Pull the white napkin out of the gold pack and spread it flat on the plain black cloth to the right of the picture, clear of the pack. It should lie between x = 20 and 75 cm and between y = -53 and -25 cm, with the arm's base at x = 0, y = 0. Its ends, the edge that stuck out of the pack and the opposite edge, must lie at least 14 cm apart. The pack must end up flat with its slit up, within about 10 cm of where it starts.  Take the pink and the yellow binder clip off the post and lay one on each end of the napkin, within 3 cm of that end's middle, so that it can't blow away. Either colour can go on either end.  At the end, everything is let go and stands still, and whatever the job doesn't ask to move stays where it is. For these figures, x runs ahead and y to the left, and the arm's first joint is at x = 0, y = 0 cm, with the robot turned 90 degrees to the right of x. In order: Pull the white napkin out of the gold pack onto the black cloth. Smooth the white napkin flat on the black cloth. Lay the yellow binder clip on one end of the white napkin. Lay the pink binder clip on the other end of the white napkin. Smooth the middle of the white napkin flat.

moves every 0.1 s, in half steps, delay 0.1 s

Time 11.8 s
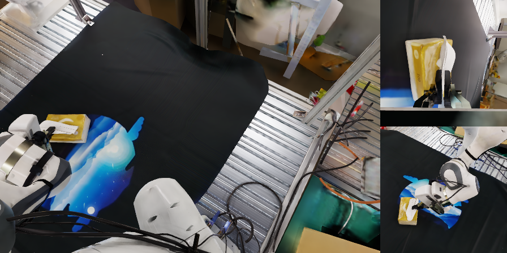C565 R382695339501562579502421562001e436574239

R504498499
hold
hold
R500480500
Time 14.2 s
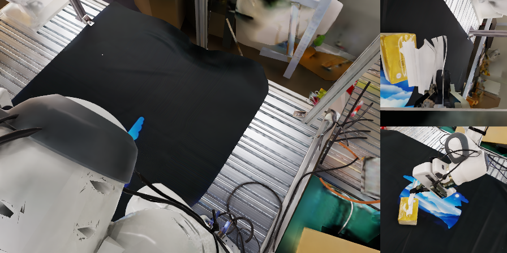C565 R383662340501562578501422562000e467554254

hold
hold
hold
hold
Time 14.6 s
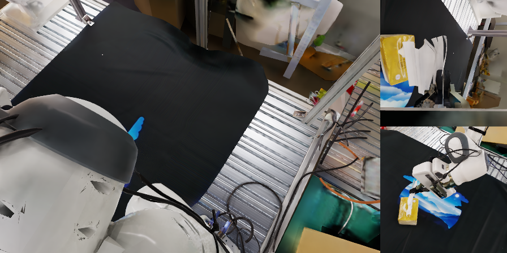C565 R383662341501562579502421562000e467554254

hold
hold
hold
hold
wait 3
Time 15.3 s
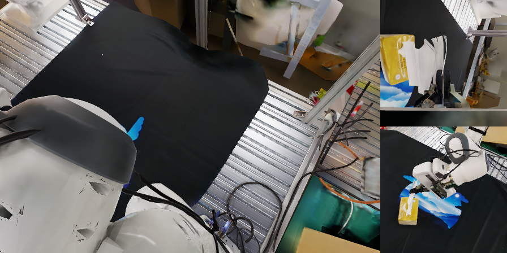C565 R383662340501561579501421561000e467554254

hold
hold
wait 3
R521506517491512507500
R542512532483524515500
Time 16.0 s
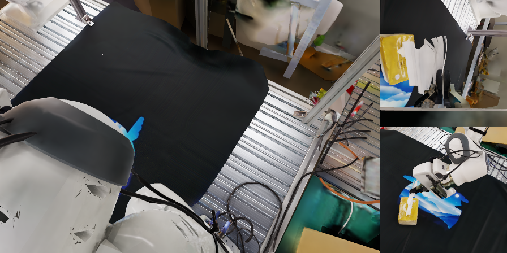C565 R383662341502561579502421561000e467554254

R562518545476536519500
R570522551469540523500
R572522548466542526500
R571522545466540528500
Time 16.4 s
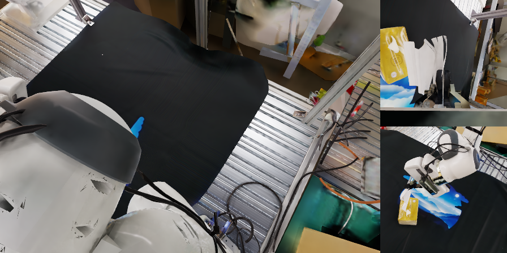C565 R391664348510567574519426564000e467554256

R568520543466540528500
R567520539464538529500
R567522537464538529500
R567522537464536529500
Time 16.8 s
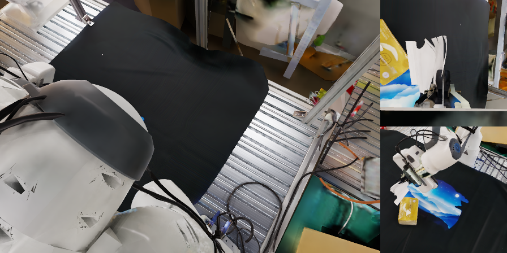C565 R402667357516577562543438566000e468554259

R565520538465536531500
R565520538467536530500
R563520540469536529500
R561520541469536529500
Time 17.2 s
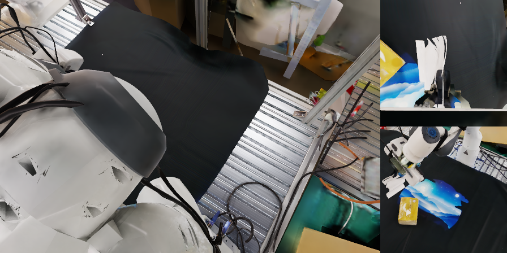C565 R414669364517587546564455562000e469554263

R558520544470536527500
R558516550474536526500
R557514555476536525500
R557514557477536523500
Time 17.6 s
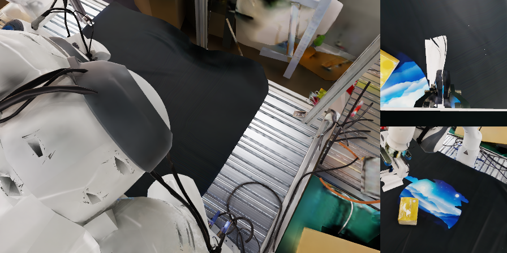C565 R424673370512595528582475552000e469554267

R557514557477536521500
R557514557475538522500
R555514555475538522500
R555514555475538523500
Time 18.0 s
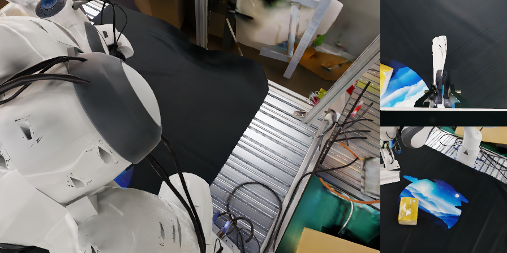C565 R435676378505599515593490535000e466557272

R552520552475536523500
R551524548474536526500
R549534542480524533500
R549542542487510541500
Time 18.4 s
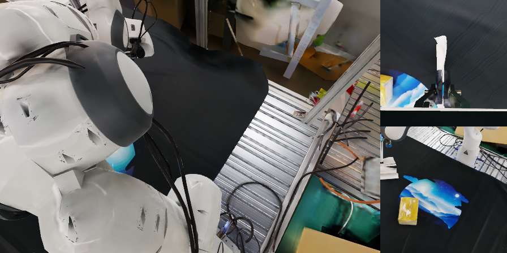C565 R445680384495600502599505514000e463560280

R549552534493502548500
R549556528494498552500
R548556522496496551500
R543554521498496552500
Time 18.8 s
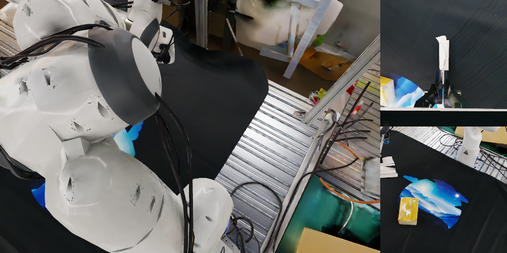C565 R453688387476597497597524508000e464564289

R544550523499496548500
R544548525500496546500
R547542528503496534500
R546536531505498526500
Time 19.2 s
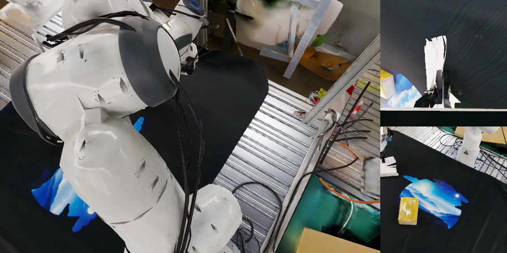C565 R464699387453588492588548507000e469570300

R547530533505498519500
R546524531507498517500
R544518531507496517500
R542514530508496514500
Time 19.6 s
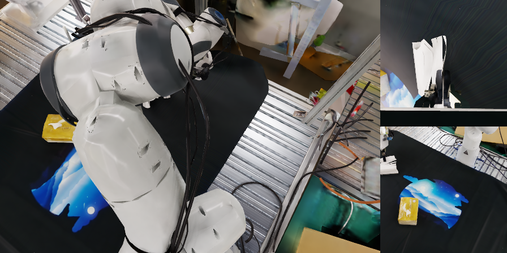C565 R474706388446584491584554506000e473576308

R535510528508498514500
R518502526510498512500
R511500526509498510500
R507496525509498510500
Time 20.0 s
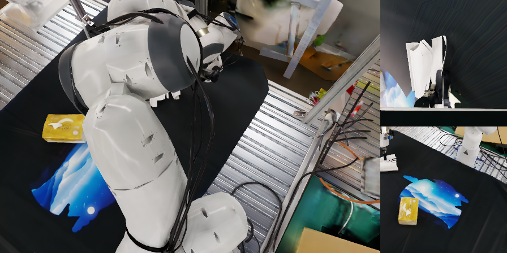C565 R480710389443582491582557505000e476579313

R507496525509498510500
R509496525509498510500
R511496524509498510500
R513496523509498510500
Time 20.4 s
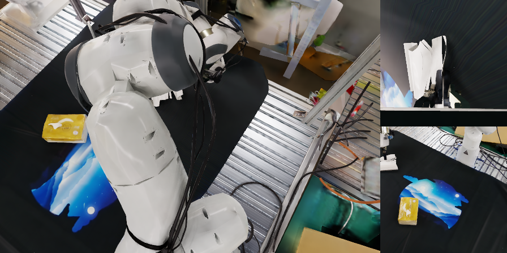C565 R482711389442581491581559505000e477581314

R511496524508498508500
R506492523508498508500
R500490523508498508516
R494488522510498507516
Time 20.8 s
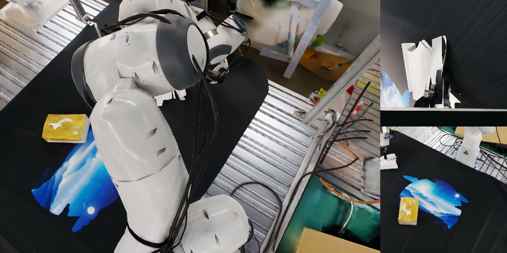C565 R485712389441580491580559505002e478582316

R493486521510498507511
R499492519509498504500
R499494519509498504500
R499494517509500504500
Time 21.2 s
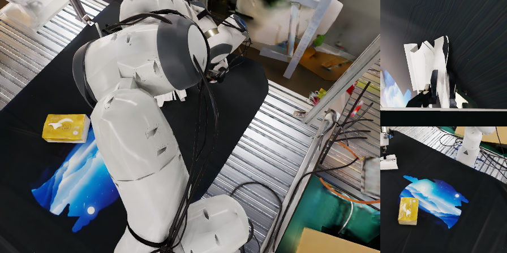C565 R484711390440579491579561506014e478583316

R499494513507500502500
R500494508
R501496504
hold
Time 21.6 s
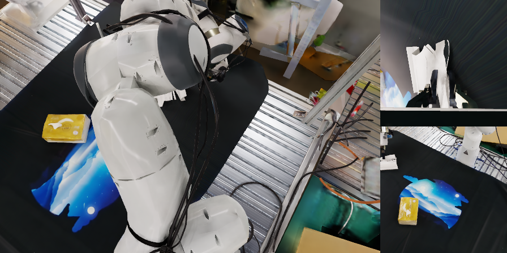C565 R484711392438579493578562509014e478583316

hold
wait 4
R521480500501500487500
R542460503501500475500
R536446496503498460506
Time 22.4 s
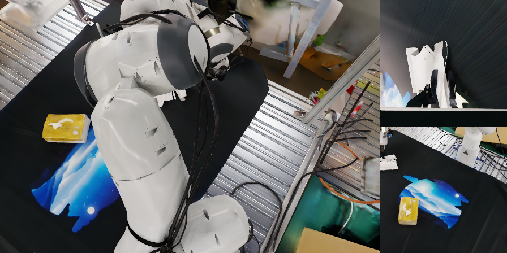C565 R485711393439579494579561509014e478583316

R517436485501498452506
R466444468502498449508
R431460453501498452506
R434476448500498465500
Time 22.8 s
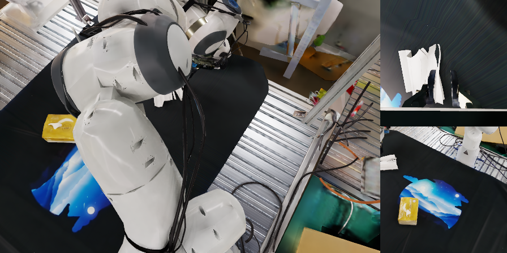C565 R489704396460592497591540512023e472578310

R439488446499498467507
R457492452500500469507
R469492457500502471500
R473490462500502477500
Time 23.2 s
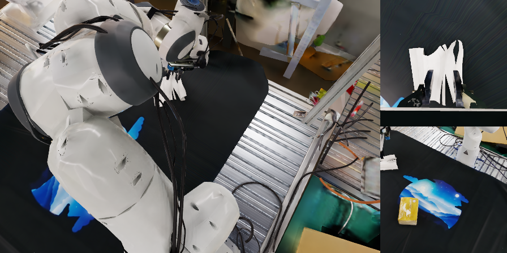C565 R479703392477597498596523514030e462574301

R476492467500500479512
R481494470499500482512
R484494473499502482507
R487496475499502482500
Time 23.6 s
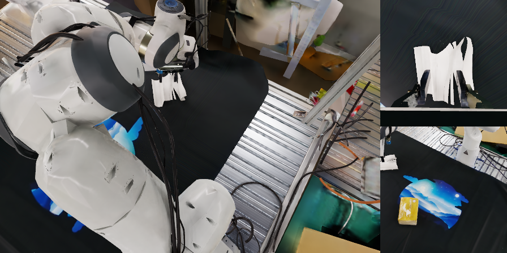C565 R474703390487599499598513514042e457573297

R488498479499502482500
R490502480501502481500
R493504481501502481500
R499504482500502484500
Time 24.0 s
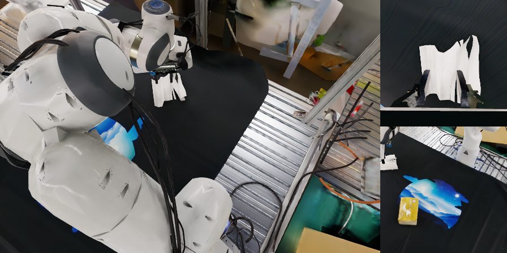C565 R471703389493600500599507514042e455573294

R504504484499500488500
R509504487497500490500
R513502488498500492500
R514500490498502492500
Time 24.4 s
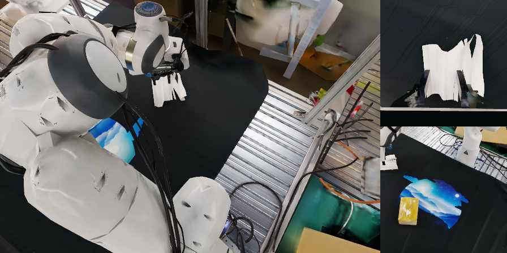C565 R470703388496600501599504514042e453573293

R511500489498502492500
R507500490
R502500491
R498500494
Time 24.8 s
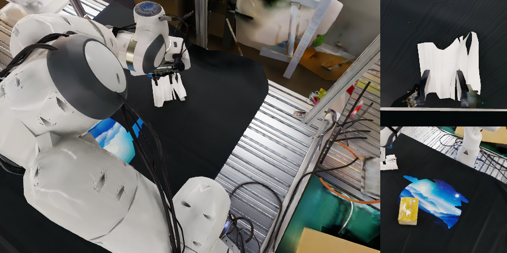C565 R471703387499600500599501513042e452573293

hold
hold
hold
hold
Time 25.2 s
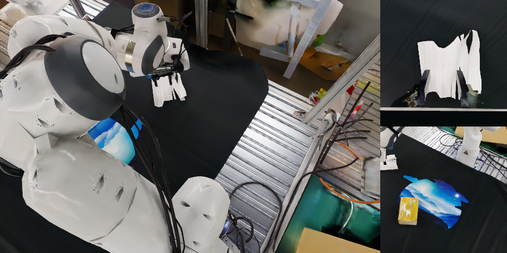C565 R471704387500600500599500513042e452574293

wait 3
R500518500
R500532500
R498536501
R499544502
R500544506
R500544508
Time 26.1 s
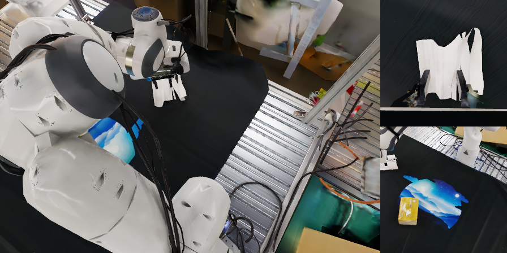C565 R471706386501600499599499514042e452574293

R501536510
R499532513
R497530513
R498532515
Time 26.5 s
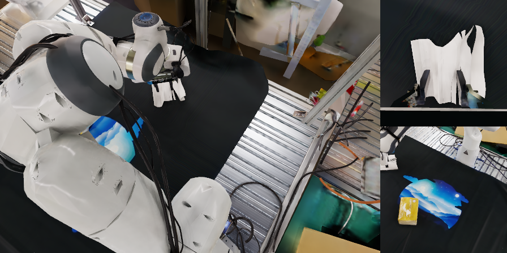C565 R471710385502600499599498513042e451576295

R496532516
R498532515
R497526518
R497522518
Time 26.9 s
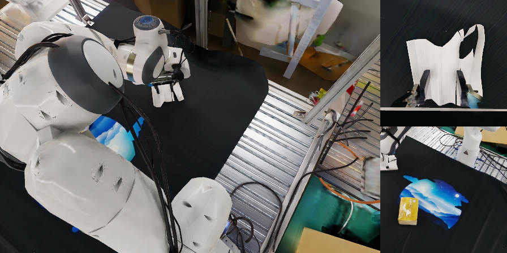C565 R472712384502600499599499512042e450577296

R497518518
R497516519
R497516519
R495516518
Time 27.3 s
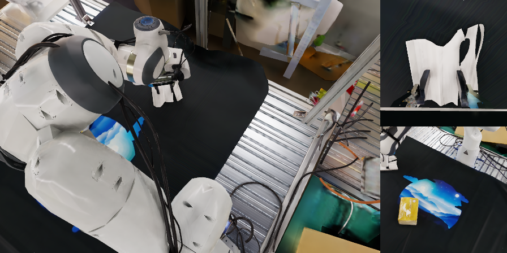C565 R472713385501600499599499512042e450578296

R497516518
R499514513
R500510506
R500508500
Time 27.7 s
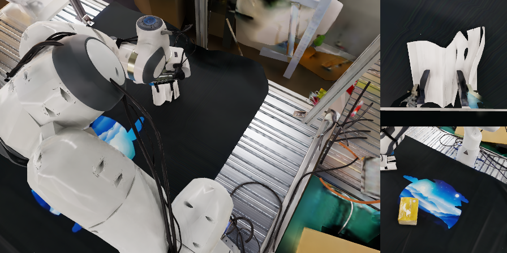C565 R471714387499600500599501513042e450579298

R498508494
R498508494
R498508494
R498508494
R498508494
R498508494
R498508494
R498508494
R496506493499500498507
R492506492499500498507
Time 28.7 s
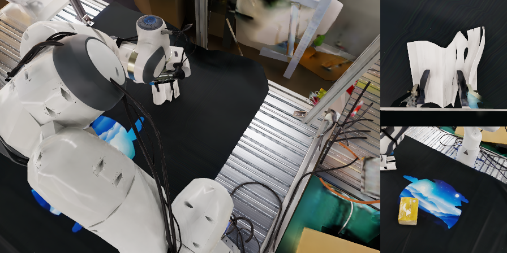C565 R471714388499600501599501513043e450579298

R489506491498500499513
R487506491498500499510
R485506490498500499514
R484506488498500499509
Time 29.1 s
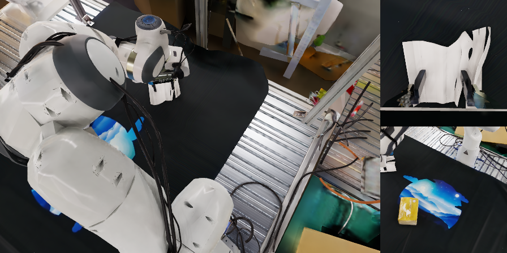C565 R470714388499600501599501514058e450579298

R484506486497500497513
R484506486497502497509
R483506484497502497513
R483506484497504497508
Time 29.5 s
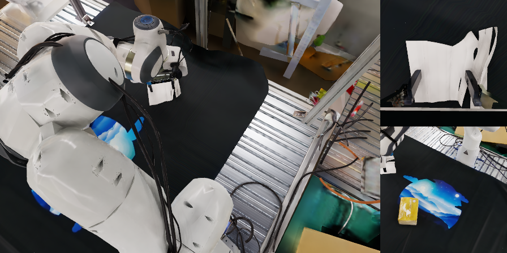C565 R468714388499600501599501515074e450579298

R487506485497504497505
R490506486
R490506486
R490506486
R490506486
R490506486
R490506486
R490506486
R492506486
R492506486
R490506486
R492506486
R492506486
R490506486
R492506486
R494488493498502499500
R496468501498500499500
R520456505498500499490
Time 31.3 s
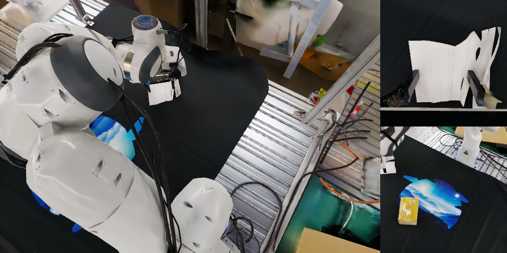C565 R468714388499600501599501515080e450579297

R543446507498500499490
R564462505498500499483
R571482501496498499488
R557504495496498501494
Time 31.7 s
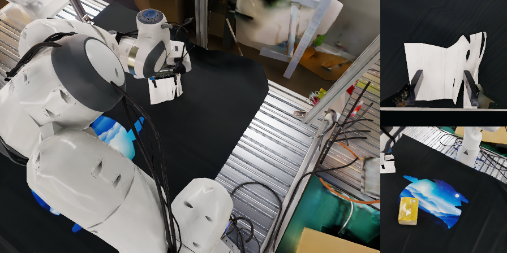C565 R473711391499600502599500515063e451579298

R542520493
R521522492
R507520496
R498508501
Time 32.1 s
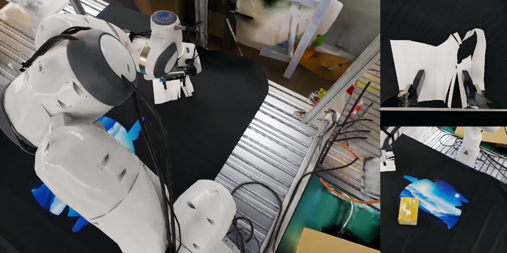C565 R481713390499600500599501515060e454579301

R496504501
R496472499
R496440499
R502404491499484498500
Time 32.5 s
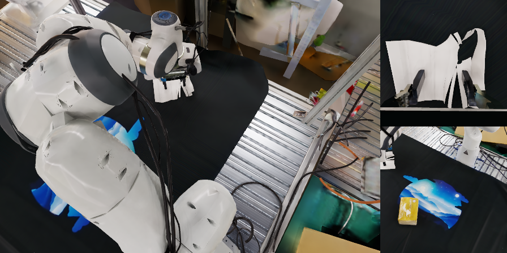C565 R481713391499600500599501515060e454579301

R507370481499466498500
R517350458499454502488
R525344433497448505488
R545362400496446507485
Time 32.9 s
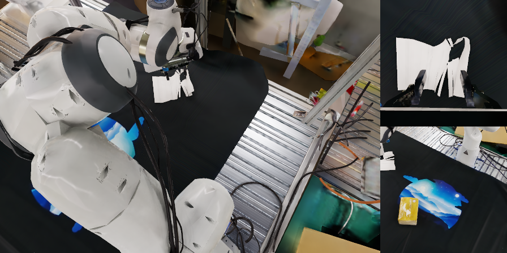C565 R484699394504600502595496531053e457573296

R554384375494446510491
R533428387493460512495
R503466408494476514500
R482494435494488514500
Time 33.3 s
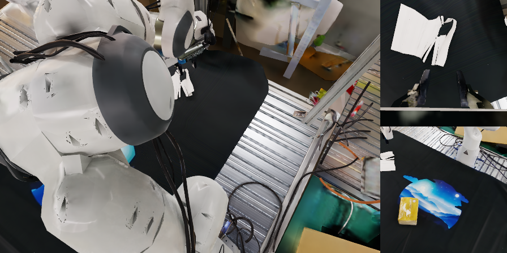C565 R494682386506600502586494551041e468561285

R477504456496492507500
R483506467497494503500
R486504473
R489500476
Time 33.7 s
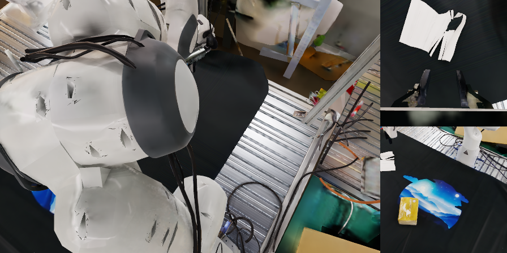C565 R493682381501600500583499555041e474557281

R495496483
R497494490
R499494496
R500496500
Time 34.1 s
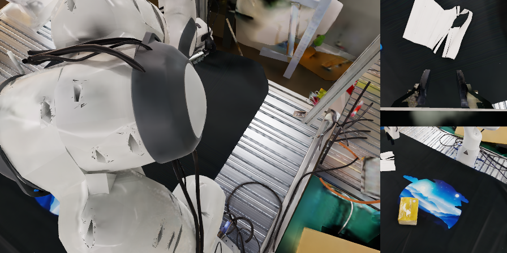C565 R492682378500600500583500556041e476556279

hold
R501500504
R503502503
R503502503
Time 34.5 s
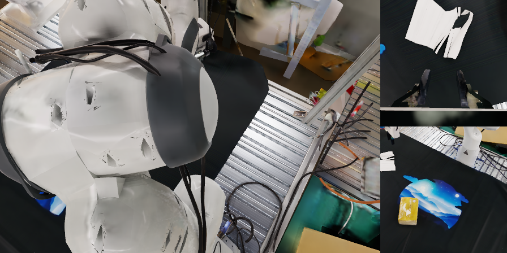C565 R491681378498600500583501555041e478555279

R503502503
R501502504
R501502504
R501502504
R501502504
R497524518499512496507
R490546530499526496507
R485566544499536496512
R488580553499540496509
